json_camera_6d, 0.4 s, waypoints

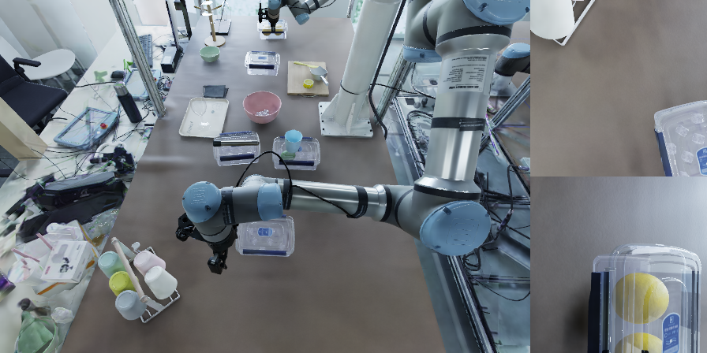R 54 -1033 1885, 0 -3 100, -1 -100 -3, 29. L -104 218 786, 7 56 83, 28 -81 52, 88. Camera 1015, 0 -59 -81
{"right": {"position": [0.054, -1.033, 1.885], "rotation": [-1.000, 0.009, 0.001, -0.009, -0.999, -0.034], "gripper": 0.029}, "left": {"position": [-0.104, 0.218, 0.786], "rotation": [-0.959, -0.194, 0.207, 0.276, -0.806, 0.524], "gripper": 0.088}}

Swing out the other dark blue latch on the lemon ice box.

{"right": {"position": [0.053, -1.027, 1.887], "rotation": [-1.000, 0.008, 0.001, -0.009, -0.999, -0.035], "gripper": 0.028}, "left": {"position": [-0.104, 0.218, 0.786], "rotation": [-0.959, -0.194, 0.207, 0.276, -0.806, 0.524], "gripper": 0.088}}
